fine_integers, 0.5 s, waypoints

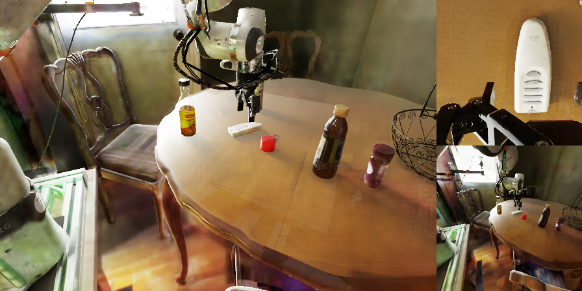R 614 339 62, 1 1 -100, -3 -100 -1, 88. Camera 227 -393 481, 30 78 -55, 93 -36 0
61400,33915,6229,-31294,414,-158,8840

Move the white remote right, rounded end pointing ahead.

60612,33436,13320,-31438,29,11,8829
